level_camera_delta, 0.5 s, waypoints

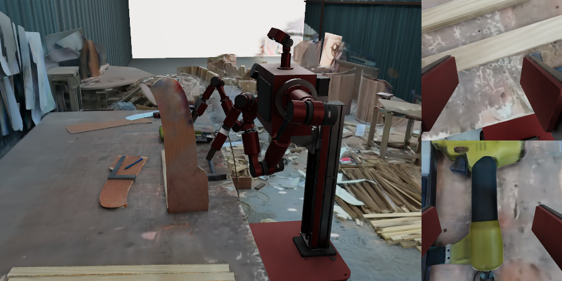R -124 721 2352, -53 84 -8, -16 0 99, 78. L -2 659 1613, -46 89 7, 16 1 99, 51. Camera 836, 0 34 94, 100 0 0

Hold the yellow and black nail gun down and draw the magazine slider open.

R454581488500498499500 L498498499500500501498
